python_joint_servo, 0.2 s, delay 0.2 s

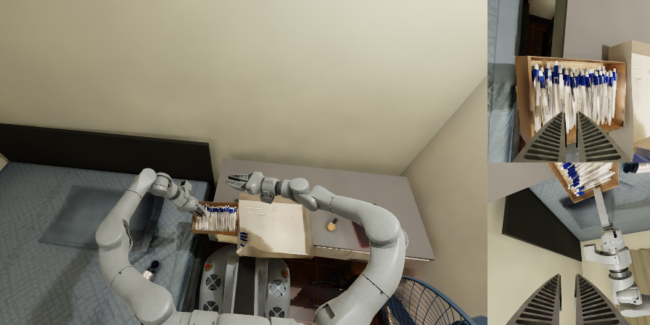R joints 39 -38 -144 -105 -73 -13 -20, 592 109 353, 33 87 -36, -92 38 7, 22. L joints 6 59 85 -68 -140 74 28, 531 250 108, 7 -41 -91, 5 -91 41, 17. Camera -45 3 1295, 62 4 -78, 9 -100 1
right.servo_j([0.684, -0.663, -2.516, -1.829, -1.266, -0.235, -0.342])
right.gripper.move(0.022)
left.servo_j([0.099, 1.037, 1.491, -1.191, -2.437, 1.289, 0.492])
left.gripper.move(0.017)

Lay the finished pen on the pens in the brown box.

right.gripper.move(0.024)
left.servo_j([0.092, 1.040, 1.488, -1.193, -2.439, 1.290, 0.488])
left.gripper.move(0.018)
